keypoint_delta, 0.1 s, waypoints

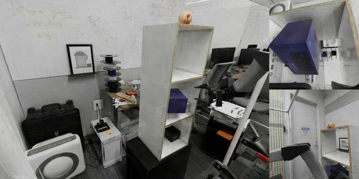R 419 344 810, -92 18 34, -12 -97 20, 74. Camera 239, 1 38 93, 100 -3 0

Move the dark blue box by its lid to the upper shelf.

R492514509499501496498502499
